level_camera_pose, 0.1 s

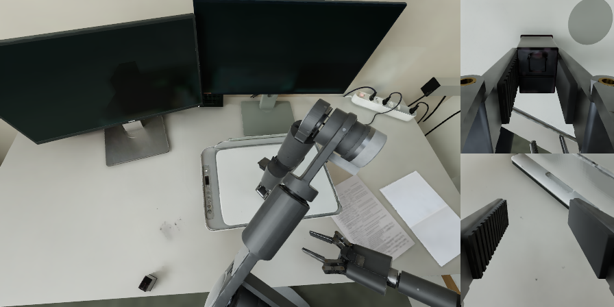R 277 666 71, -68 59 44, 54 -1 84, 48. L 139 575 200, 0 100 0, 77 0 64, 25. Camera 770, 5 87 48, 100 -6 0
R569667268432559544554499584048 L535644300500600500577500564025

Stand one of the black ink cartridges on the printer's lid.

R569667268432559544554499584049 L535644300500600500577500564015
